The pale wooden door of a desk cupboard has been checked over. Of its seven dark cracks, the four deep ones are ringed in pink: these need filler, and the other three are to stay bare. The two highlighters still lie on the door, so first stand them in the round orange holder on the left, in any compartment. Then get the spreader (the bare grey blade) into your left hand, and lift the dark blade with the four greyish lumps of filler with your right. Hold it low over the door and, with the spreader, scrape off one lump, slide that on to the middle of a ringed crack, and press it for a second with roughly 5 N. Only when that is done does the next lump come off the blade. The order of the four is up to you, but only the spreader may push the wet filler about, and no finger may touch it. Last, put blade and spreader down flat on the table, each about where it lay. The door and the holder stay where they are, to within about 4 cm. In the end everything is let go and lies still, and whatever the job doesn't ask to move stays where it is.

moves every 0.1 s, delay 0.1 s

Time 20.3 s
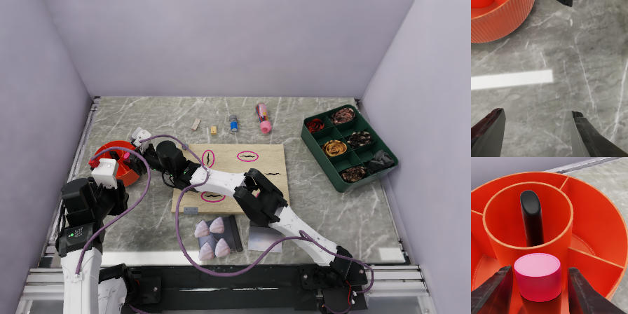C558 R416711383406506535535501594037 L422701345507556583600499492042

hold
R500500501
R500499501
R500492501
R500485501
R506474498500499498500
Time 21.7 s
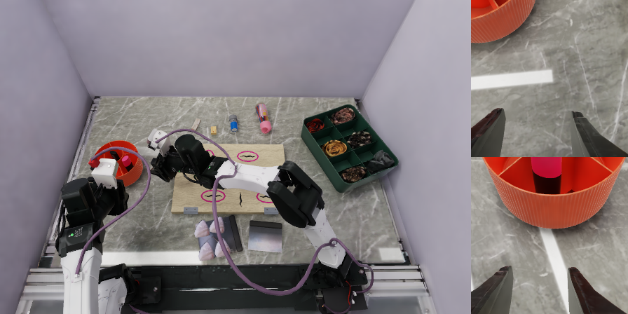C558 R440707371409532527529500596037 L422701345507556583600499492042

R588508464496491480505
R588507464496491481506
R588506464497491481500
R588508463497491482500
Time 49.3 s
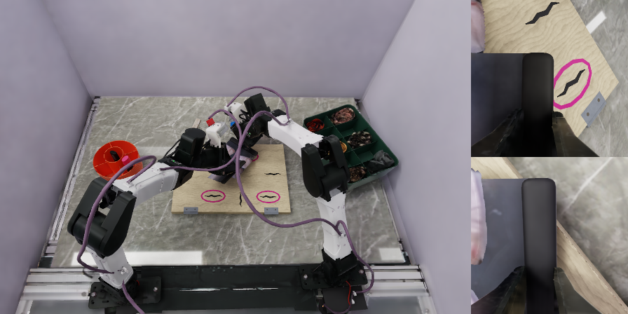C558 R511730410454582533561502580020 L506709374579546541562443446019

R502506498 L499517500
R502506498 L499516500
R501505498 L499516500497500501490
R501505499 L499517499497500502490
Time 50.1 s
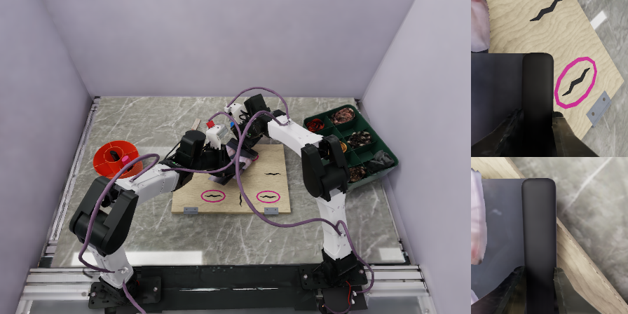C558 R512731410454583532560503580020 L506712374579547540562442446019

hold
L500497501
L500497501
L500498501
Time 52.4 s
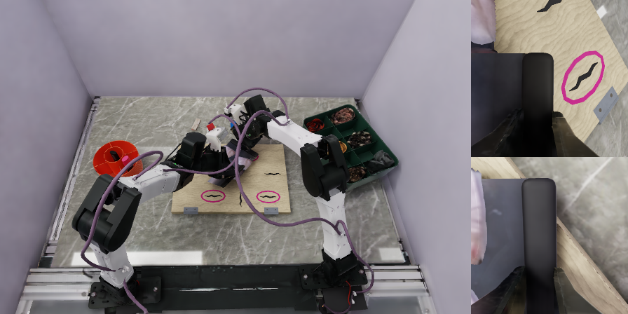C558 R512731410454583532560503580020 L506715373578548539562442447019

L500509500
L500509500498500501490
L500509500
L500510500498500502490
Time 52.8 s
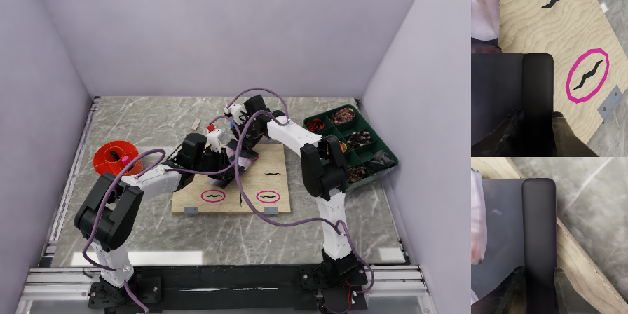C558 R512731410454583532560503580020 L506717373578549539562442448019

L499512499497500502490
R499499499 L499513499496500502490
R498499499 L500500500500500500490
R498499499
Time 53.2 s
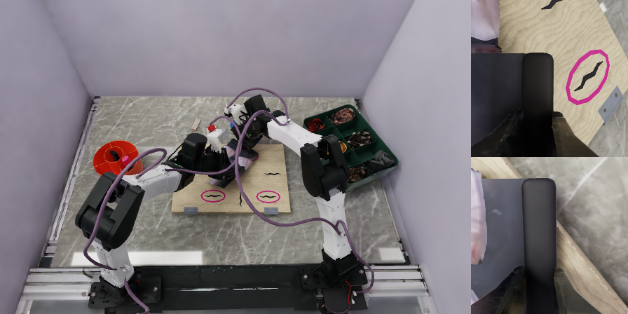C558 R512732410455583532560501580020 L506717374578549539562441448019

R498499498
R497499498
R498499498 L498502500
R498499499 L496503501499499501490
R498499499 L491504504498497501490
R498499499 L487505507498496501490
R498499499 L482506511498494501490
L479506513498493501490
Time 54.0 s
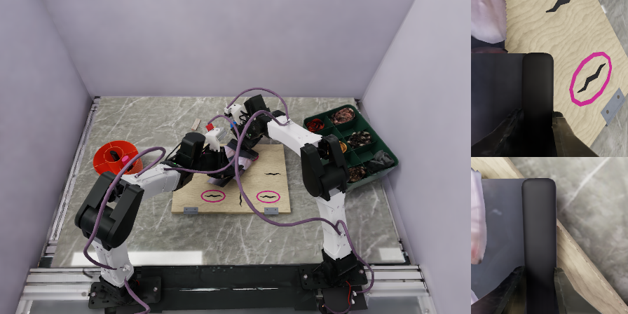C558 R512731410454583532560502580020 L504717375578548540562441449019

L478507513498493501490
L477507513499493501490
L478507512499493501490
L478507512499494501490
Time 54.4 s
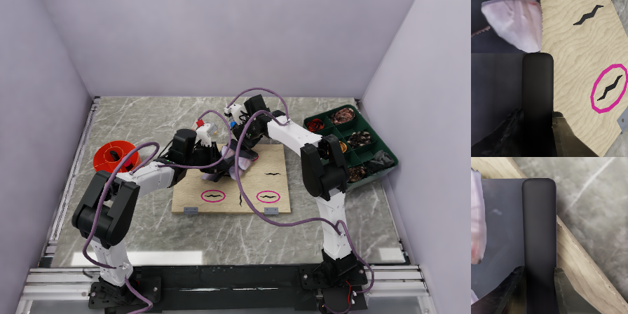C558 R511731409454583531560503580020 L498717380575548545566441453019

L481506509499495501490
L484506508499495501490
L489505505500497501490
L492505503
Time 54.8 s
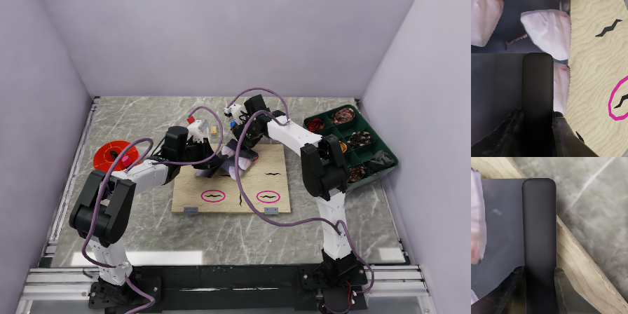C558 R511731409454583531560503580020 L492717384573548549568441457019

L494500502500498501490
L494495502501498500490
R502498500 L495484500502499499490
R503496500 L496472499502499498490
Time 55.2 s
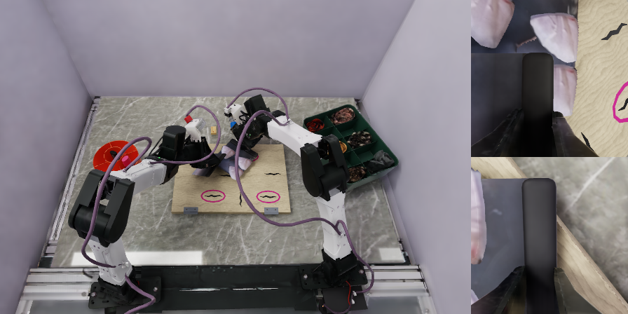C558 R511731409454583531560503580020 L491717385572548550569441458019

R506491498 L496465498503499498490
R509486495 L498460497504500498490
R515483491 L495476499508501506490
R520479488 L491496499511501514490
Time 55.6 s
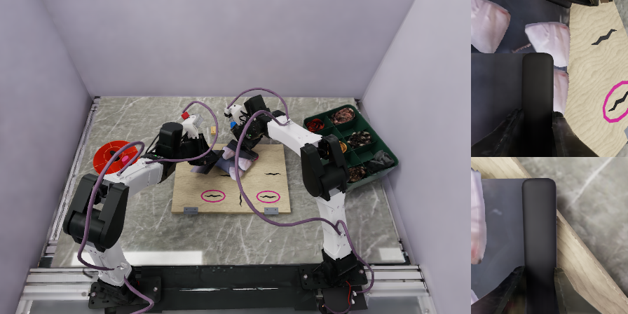C558 R512732409454584530560504580020 L489710385572546552569441457019

R527480483 L484524500515501527490
R530483480503500501490 L479542500520501536490
R528491479503499501490 L478549499519501537490
R523496482504498502490 L480551497517502534490
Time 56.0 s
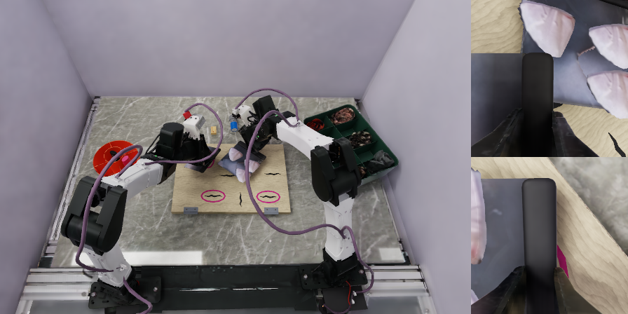C558 R520728403456584531562504578020 L486715386563552558578461451019

R513497491505497503490 L483536502514501526490
R505497496505496503490 L487527505512500519490
R500494501505496503490 L491518504508500513490
R498493501504497503490 L494512502506500509490
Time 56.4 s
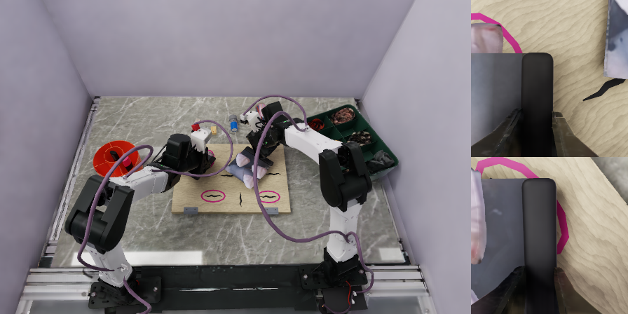C558 R525729399456584531563504578020 L482724386552558563583484446019

R499493500504497503490 L497509499504500506490
R499493500503497503490 L498509498502500505490
R500493499503497502490 L498510496501500504490
R500493500503497502490 L498510496501500504490
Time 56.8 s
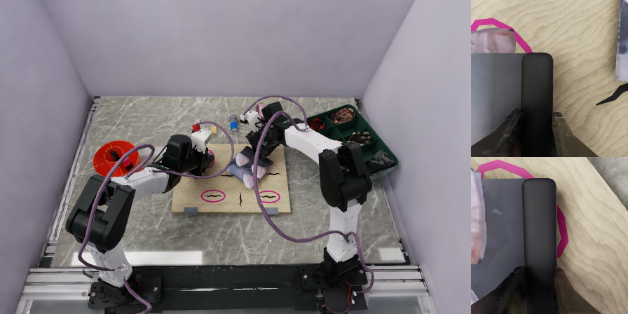C558 R525729400455584532562504578020 L481724387550557565583489446019

R500494500503498502490 L498509496500500504490
R500495500502499502490 L499507498
R499498500 L499503500
hold
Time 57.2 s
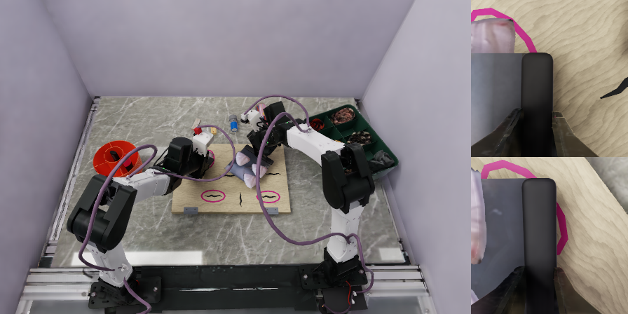C558 R525727400453582533561503579020 L481726386548559565583492445019

hold
R500502500
R501502499
R500502499
R500502499
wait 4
R504500499 L500498500
R507500499 L501497500
R517499498 L501495499
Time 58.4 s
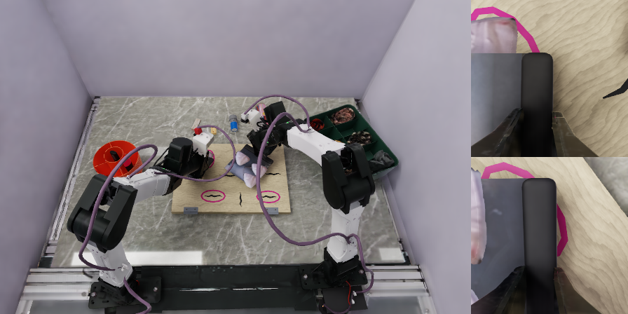C558 R525727400453582533561503579020 L481727386548559565584492446019

R527498498 L501492499
R534496497 L500489503500498499490
R537495497 L500486507501496499490
R528495496 L499483518503489500490
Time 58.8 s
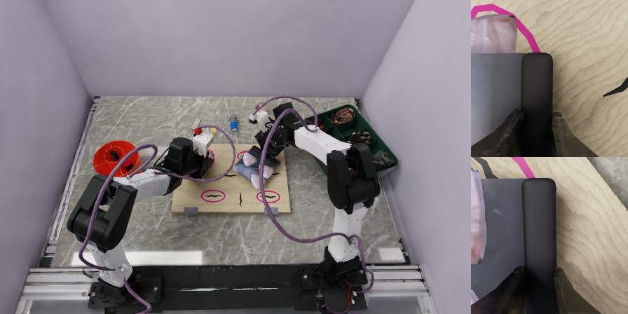C558 R533728400454582533563504578020 L481727385547560565584492446019

R519497495501496500490 L499481529504482500490
R508499494500496500490 L498480542506473499490
R503499494499496500490 L495485548506466499490
R500498495 L489491549506461500490
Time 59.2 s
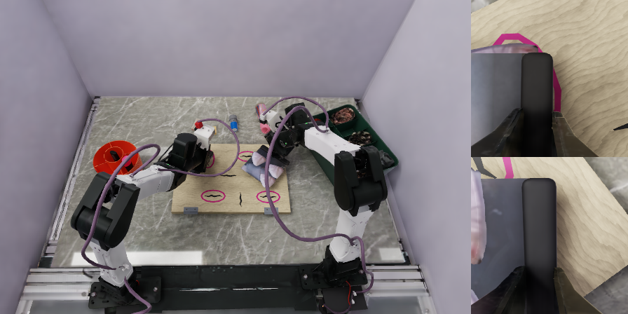C558 R539728400453582534562503578020 L481724392537557573590496457019

R500498496 L486491550507458500490
R501498496 L485488549507457501490
R501498496 L484488547507457501490
R501498497 L484489544507459502490
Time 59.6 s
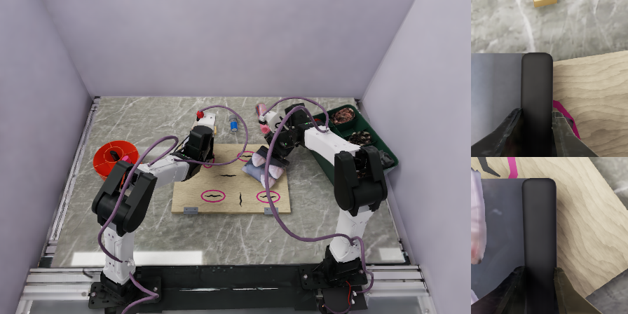C558 R539728399453582533561503579020 L481724407509554584599500490019

R501497498 L484492541506460502490
R500497499 L488492540506463501490
R500498500 L491490541507465501490
R500498501 L494491535508471499490
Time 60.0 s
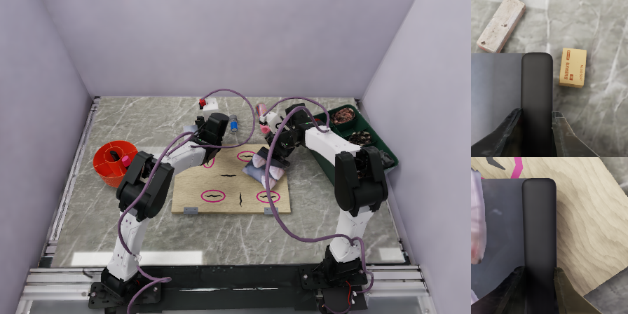C558 R540727398452582532560504580020 L481723422480547586597500523019

R500499502 L496494529508476499490
L493502515505483499490
R500499502 L493507507504488500490
R499499502 L492508500502491501490
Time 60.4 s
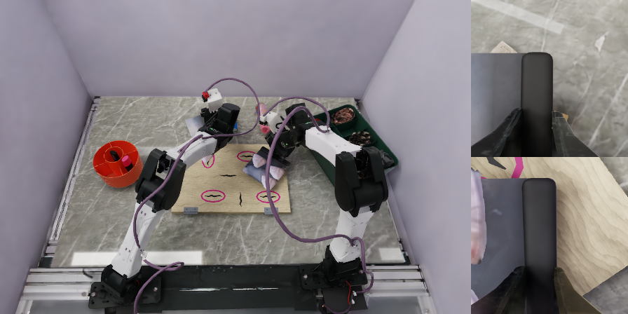C558 R540727398452582532560504580020 L482723432465541584592496540019

L493504499502493501490
L495500499502495500490
L496497500502496500490
L497496500502496500490
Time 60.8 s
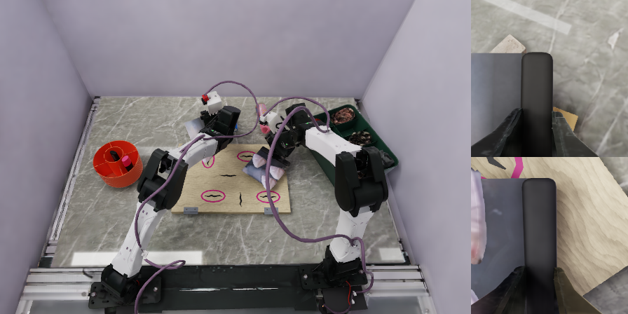C558 R540727398452582532560504580020 L481726432462541583590497543019

L497496500502496500490
L497496500502496500490
L497496500502496500490
L497496500502496500490
L498497500501497500490
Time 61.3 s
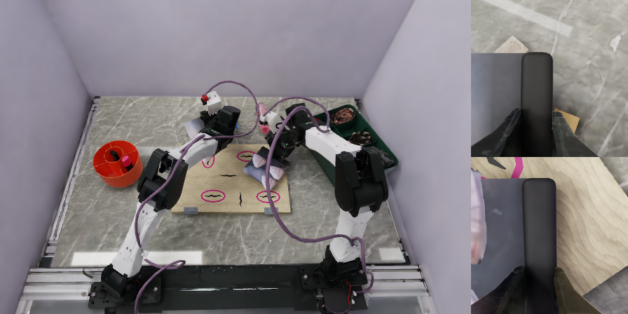C558 R540727398452582532560504580020 L480726432461540583590497544019

L499498500
L500498500
hold
hold
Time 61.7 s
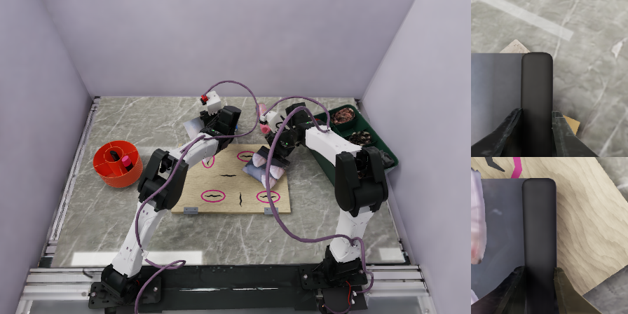C558 R540727399452582532560503580020 L480725432459539582588496546019

hold
hold
hold
L500503500
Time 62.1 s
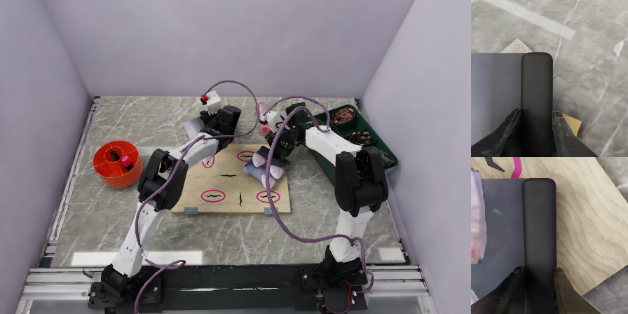C558 R540727399452582532560503580020 L480725432458540582588497547019

L500506500
L500506500
L500508500499501500490
L500509500
L500509500499501500490
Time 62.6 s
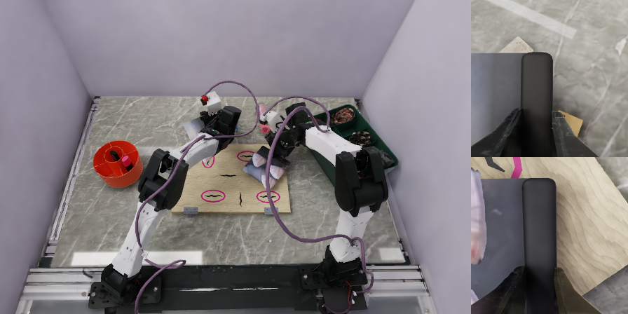C558 R540727399452582532560503580020 L480726432458540582588497547019

L500509500
L500509500499501501490
L500509500
L500509500
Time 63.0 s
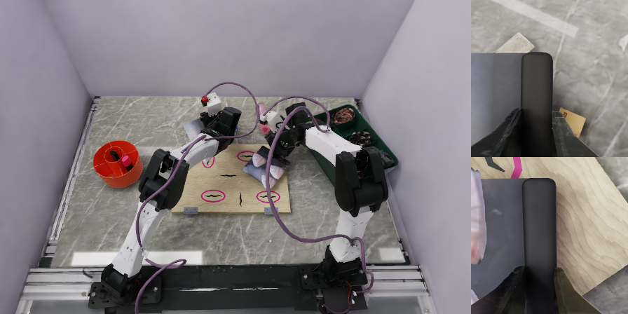C558 R540727399452582532560503580020 L480728432458540581588498547019

L500509500499501500490
L500508500
L500508500499501500490
L500509500
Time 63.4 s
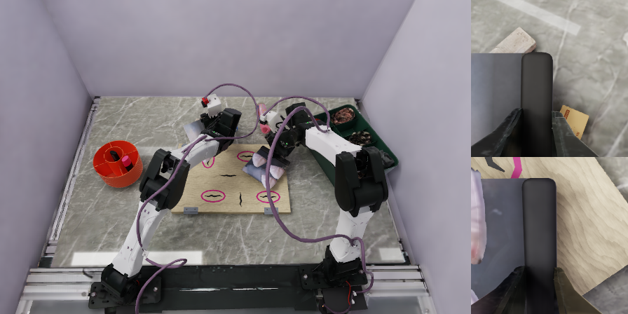C558 R540727399452582532560503580020 L479729432458541581588499547019

L500509500499501500490
L500500500500500500490
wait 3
L501501499
L502501497
L505501494500499500490
L507502491500498501490
L509501489501497501490
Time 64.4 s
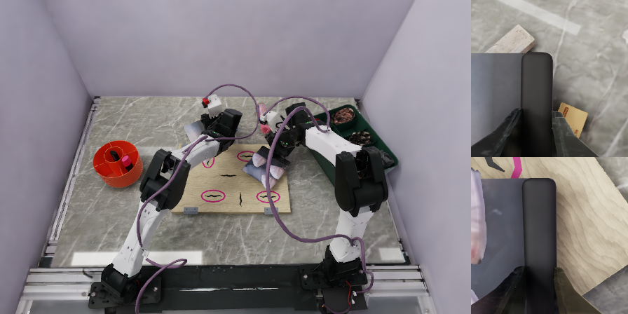C558 R540727399452582532560503580020 L480729431458541581588499547019

L509501487501497501490
L507501490501497501490
L503501492501497501490
L499501495500497501490
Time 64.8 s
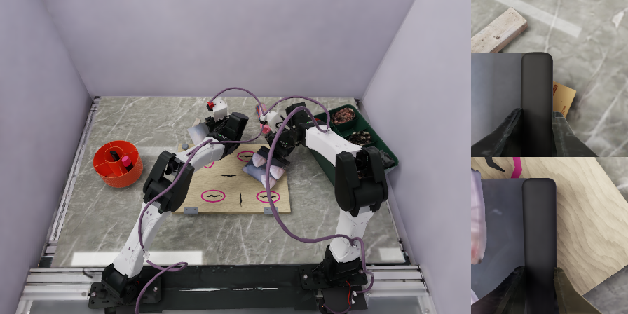C558 R540727399452582532560503580020 L484729428456539581588499548019

L497501497
L497501498
L497501499
L497500499
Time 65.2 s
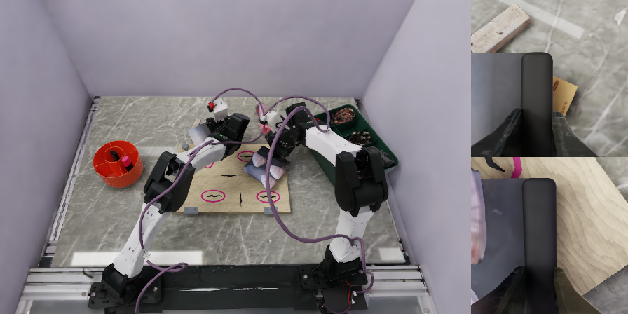C558 R540727399452582532560503580020 L484729427455539580587499549019

L498500499
hold
L499499500
L499492500501500500490
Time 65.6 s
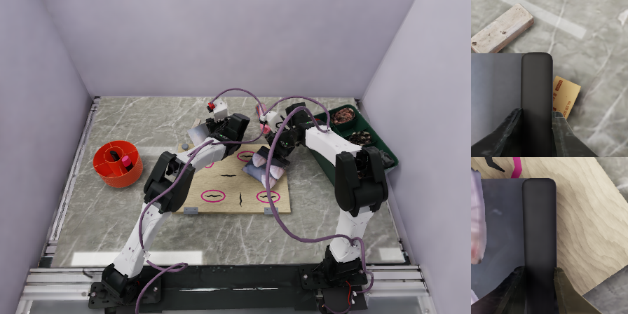C558 R540727399452582532560503580020 L484729427454539580587500550019

L500485501502500501490
L500474499503500501490
L501463498504500501490
L504462488503501500490
L507461479501502498490
